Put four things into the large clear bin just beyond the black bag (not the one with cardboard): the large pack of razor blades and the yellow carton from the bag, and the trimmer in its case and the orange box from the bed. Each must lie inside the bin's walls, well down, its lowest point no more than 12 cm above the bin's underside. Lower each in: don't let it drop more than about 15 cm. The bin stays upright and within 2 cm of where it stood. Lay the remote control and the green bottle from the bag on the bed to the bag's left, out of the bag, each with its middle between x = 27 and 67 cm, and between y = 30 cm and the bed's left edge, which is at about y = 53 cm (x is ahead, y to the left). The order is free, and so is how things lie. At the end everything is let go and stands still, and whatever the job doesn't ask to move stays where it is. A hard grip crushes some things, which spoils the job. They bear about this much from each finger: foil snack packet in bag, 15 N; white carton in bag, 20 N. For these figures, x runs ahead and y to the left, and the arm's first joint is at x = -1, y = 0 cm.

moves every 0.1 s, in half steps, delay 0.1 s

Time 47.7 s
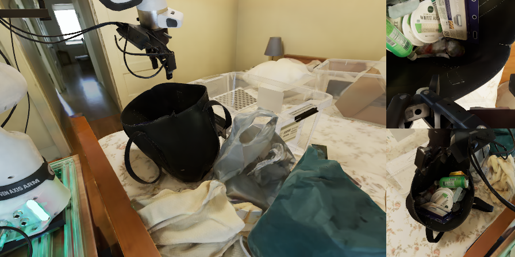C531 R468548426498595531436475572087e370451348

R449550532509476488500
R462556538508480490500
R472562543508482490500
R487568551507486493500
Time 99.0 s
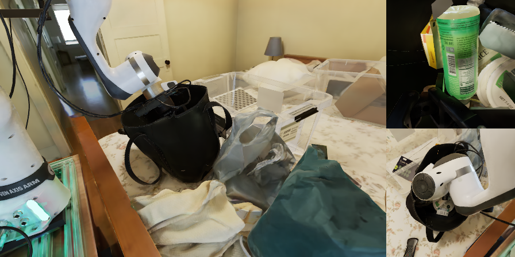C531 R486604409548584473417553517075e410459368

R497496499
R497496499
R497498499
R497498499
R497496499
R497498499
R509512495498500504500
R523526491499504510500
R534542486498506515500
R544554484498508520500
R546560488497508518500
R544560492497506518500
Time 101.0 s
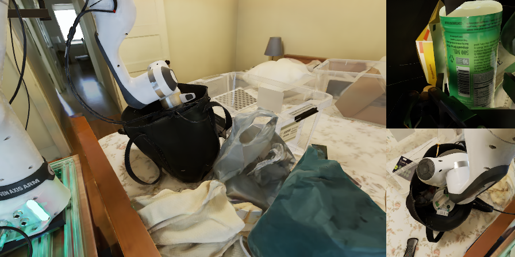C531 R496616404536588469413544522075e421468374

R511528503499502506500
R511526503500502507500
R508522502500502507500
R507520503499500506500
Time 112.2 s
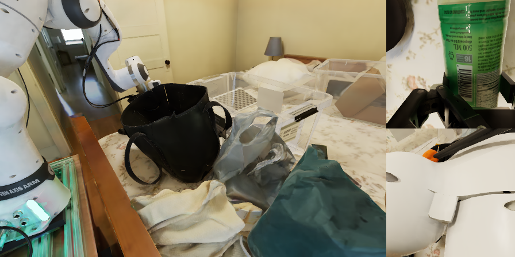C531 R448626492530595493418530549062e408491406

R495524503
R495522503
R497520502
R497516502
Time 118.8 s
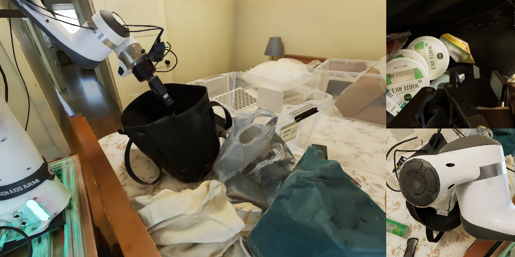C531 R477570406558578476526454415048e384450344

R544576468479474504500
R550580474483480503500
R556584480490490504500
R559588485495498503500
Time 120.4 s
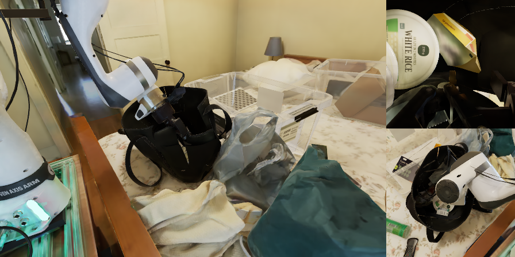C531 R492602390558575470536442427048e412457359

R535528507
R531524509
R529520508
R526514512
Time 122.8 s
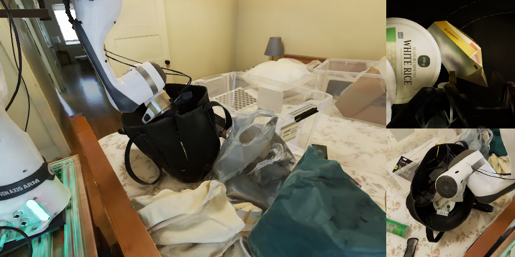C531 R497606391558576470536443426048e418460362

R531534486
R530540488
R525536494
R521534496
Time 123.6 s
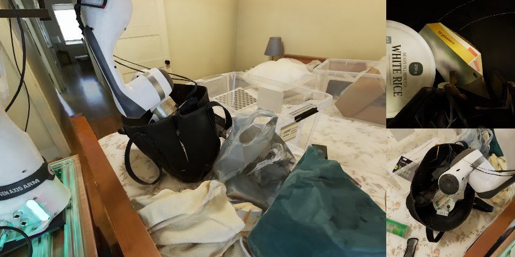C531 R502611388558575469535443425048e423464363

R522526501500500504490
R522524501500500504491
R517522501
R513520502
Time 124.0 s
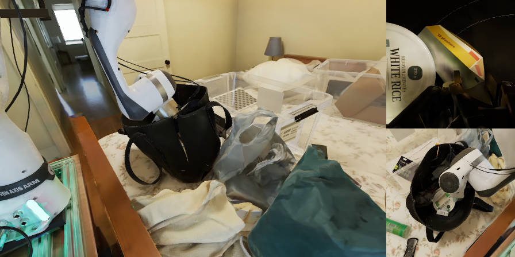C531 R503612388558576470535444425038e424465363

R508518502
R508516502
R506514501
R506512501
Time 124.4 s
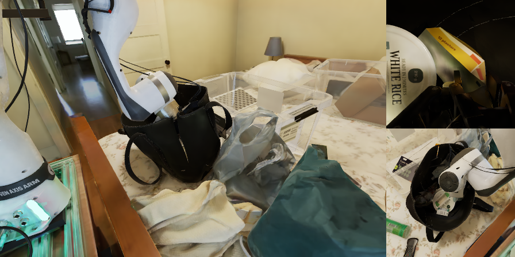C531 R504613388557576470535444425038e425465364

R504508500
R503506498
R503504498
R501502497
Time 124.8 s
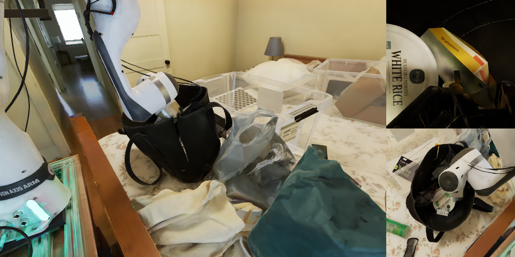C531 R505614388557577470536444425038e426466364

R501502497
hold
hold
hold
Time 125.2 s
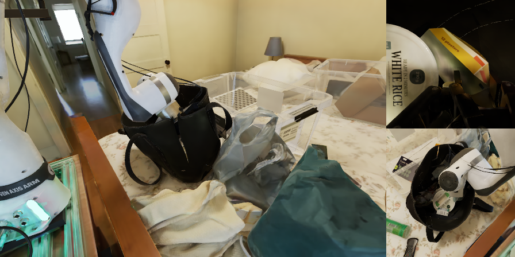C531 R505615388557577470536444425038e427466364

hold
R501500497500502500462
R501500497500502500462
R499500498500502500464
R497504499501502502471
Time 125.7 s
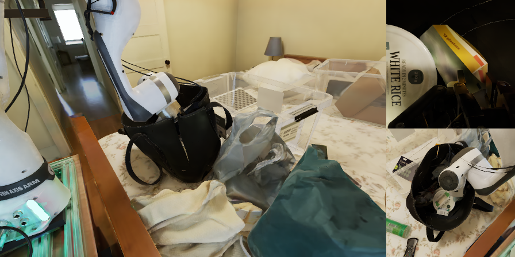C531 R505614388557577470536444425028e426466364

R494504499501502502472
R496504498501502502473
R497504499
R497504499
R497504499
R497504499
R485486507502500499490
R474470516503498498490
R464452522505494497490
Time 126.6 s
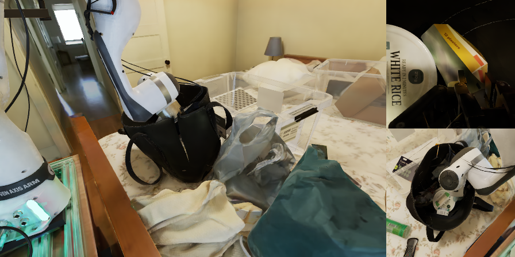C531 R505614388557577471537444425026e426466364

R457436529505492497475
R452422529504492495479
R449412527506494494480
R442402524508496497480
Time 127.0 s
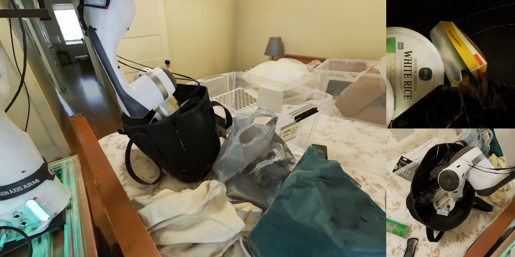C531 R502610392557578475540447425020e423463362

R437396520507498500490
R427372522512504509490
R419352524518510517490
R430378515513508513490
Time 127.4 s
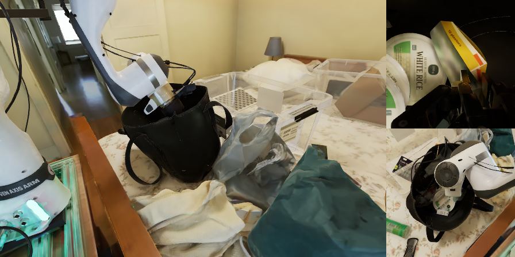C531 R497599398554582479541453422020e413457357

R427368512515510517490
R420364512517512520490
R423350520520518525490
R427334522520524525490
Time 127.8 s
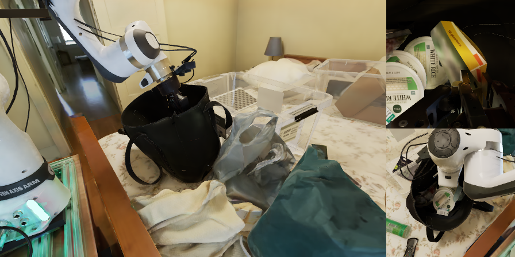C531 R492581403543589485540466415020e398452349

R436374511511518517490
R447376514509520518490
R458376516510526520490
R466362528513532525490
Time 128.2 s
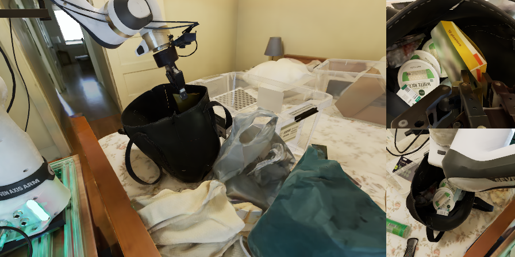C531 R489560407534594490532479408019e386450342

R470346535514536527490
R469364533511532526490
R467386530508526524490
R462434519504516518490
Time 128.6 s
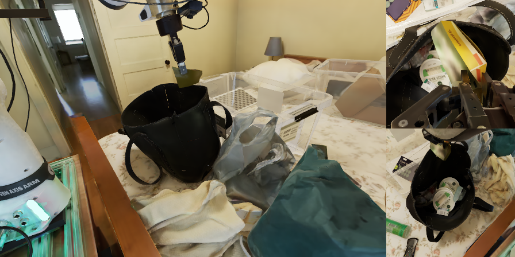C531 R490539412523597494518490402019e384450341

R462470511500510514490
R459496506497506511490
R458504505495504510490
R458502505496504509490
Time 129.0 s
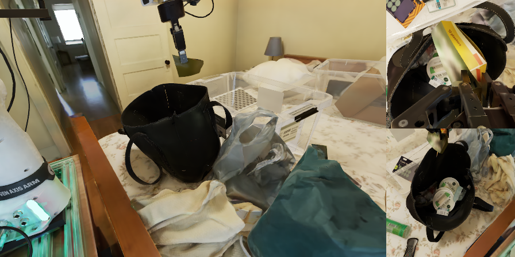C531 R491533413520598496514493401019e385450341

R457498503496504509490
R463496502497504507490
R474496500
R485496495
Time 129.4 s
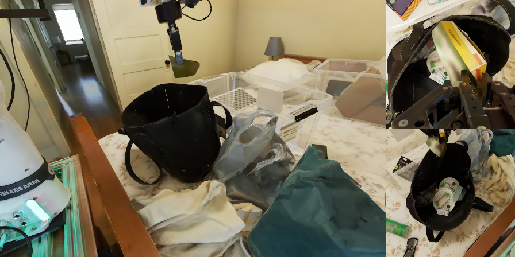C531 R487534414517598494514492401019e385450341

R491496494
R496498493
R497500495
hold
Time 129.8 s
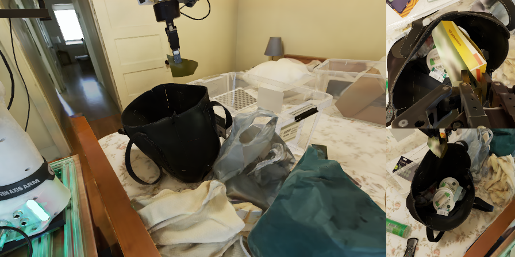C531 R486533414516598493513491401019e385450341

R497504499
R497504499
hold
hold
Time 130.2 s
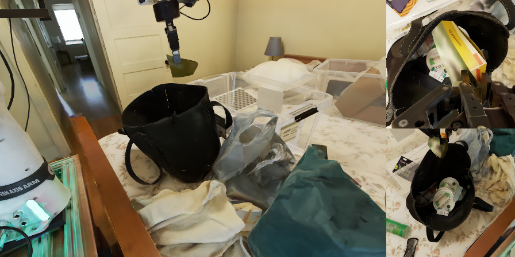C531 R485533414516598493512491401019e384449340

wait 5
R530502514504502500490
R558502525506504501490
R583502536508506502490
R604504544509508504490
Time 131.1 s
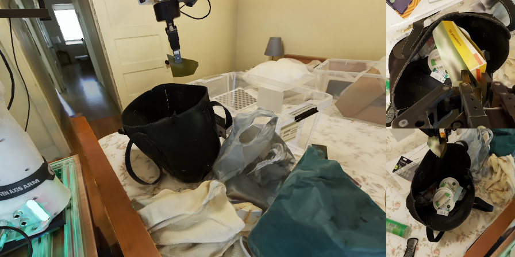C531 R487533415516599495512493401019e386450341

R617506548509508504490
R622508549508508505490
R623508551508506505490
R623506551508504505490
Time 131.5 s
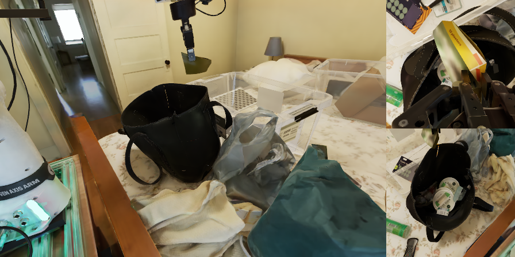C531 R499532420515599499506498400019e395451347

R622506549508504505490
R621506547506504506490
R618506547506504506490
R616506546505504509490
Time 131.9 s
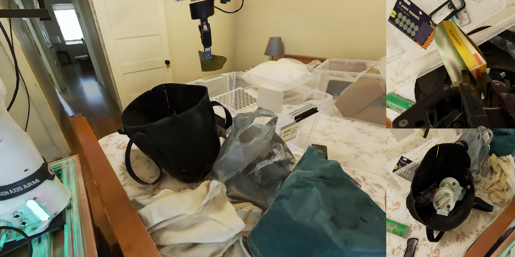C531 R514532427515599503502503400018e406454355

R614512544505502509490
R613518543505502509490
R613522543505502509490
R610536540506502510490
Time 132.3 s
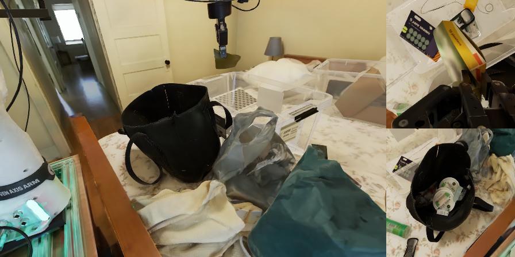C531 R527533433514599507498507400018e418461362

R605546541508502509490
R602556540508502509490
R592570535507500507490
R584580533507498507490
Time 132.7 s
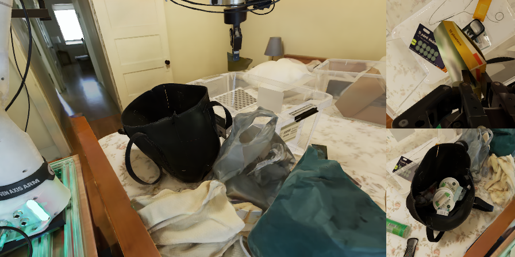C531 R540538438512599511494512401018e430470367

R574588529507498507490
R562594525507498507490
R553598521507496507490
R548602520508496505490
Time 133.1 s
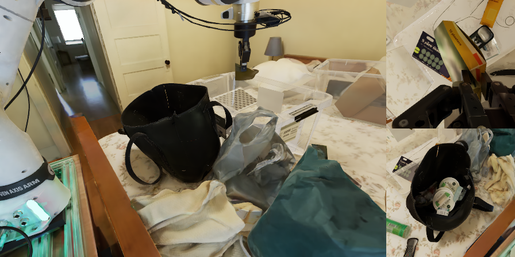C531 R548550441508599513492514401018e439480371

R542604519509496504490
R538606516508496502490
R534606514508496502490
R532606513508496502490e544562492
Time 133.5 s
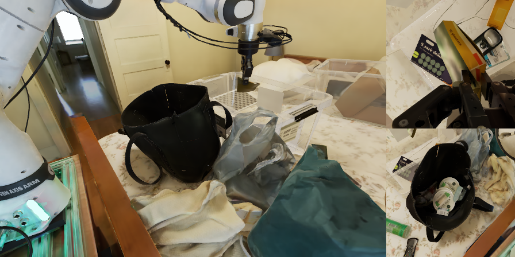C531 R551562443506599515492516402018e443487373

R531608512510496501490e545564489
R532608506508496502490
R532610502507496500490
R530610503504496500490
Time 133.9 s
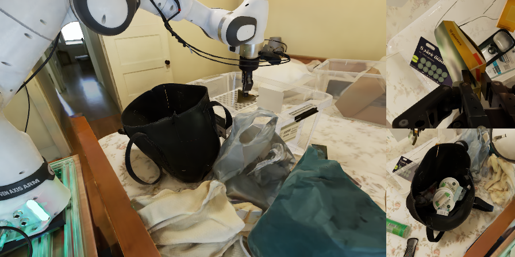C531 R554578446504598520492520402018e448494372

R529610505504494500490
R528610507503494498490
R529610505503494498490
R528612504
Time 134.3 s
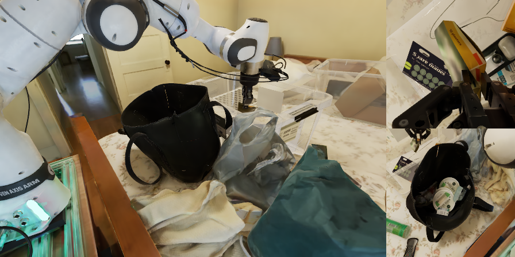C531 R555593446503598521492521403018e452501373

R527608502
R525598503e529588494
R525586503e526582493
R526572500
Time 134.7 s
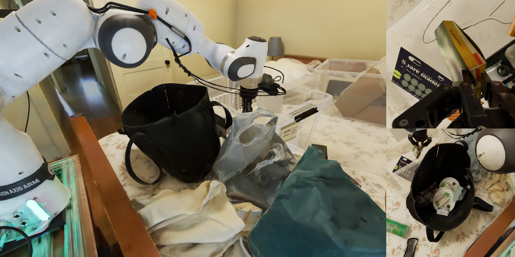C531 R556607447503598522493522403018e455510374

R526560496
R521548496
R520542497
R517538497
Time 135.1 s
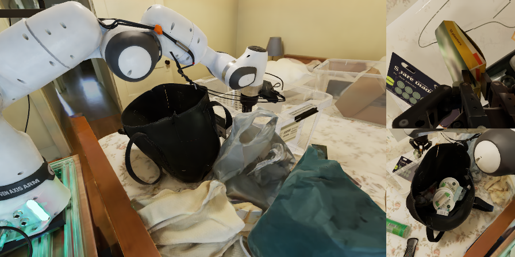C531 R557613447503597522494522403018e456516373

R517538497
R516536495
R516536495
R514536496
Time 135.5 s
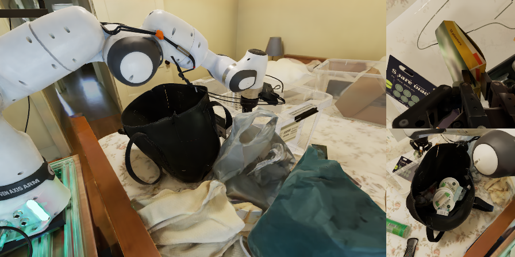C531 R557616448503597523493523403018e457518374

R514534496
R514532496e510540489
R514528496e510536489
R513526494
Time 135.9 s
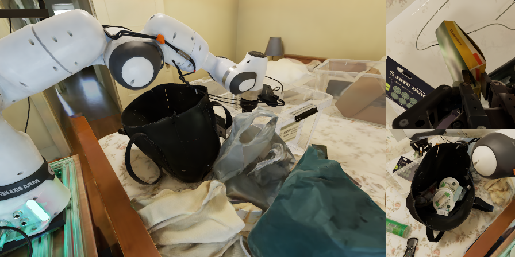C531 R558618448503597522494523403018e457520373

R514524492502502499532
R513522490500502500532
R513522490500502500532
R511522491499502498524
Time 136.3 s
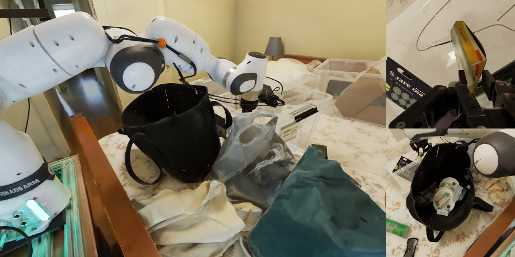C531 R558618448503597523495523403031e458522373

R508522490500502500515
R506516494500502500505
R503506498
hold
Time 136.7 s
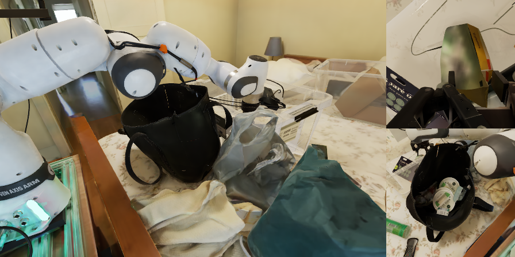C531 R559621447504597523494523403050e458524372

R499496503
R499496503
hold
hold
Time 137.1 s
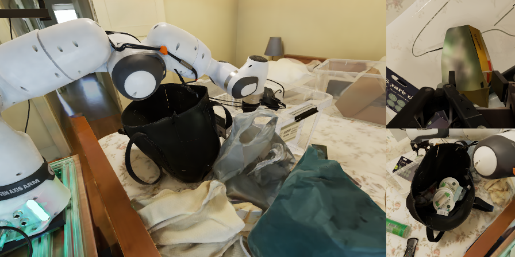C531 R560621447504597523494523403050e458524372

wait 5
R494466499
R491432496
R486386492
R477350489
R467332481498498504538
R454328472495498508538
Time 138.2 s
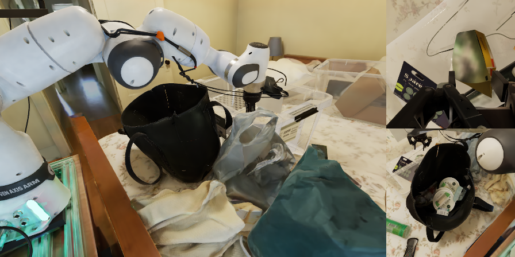C531 R561606449508597524494525403051e457516371

R448330466496498509536
R445336464496498509526
R443340465497500511517
R442342467497500511507
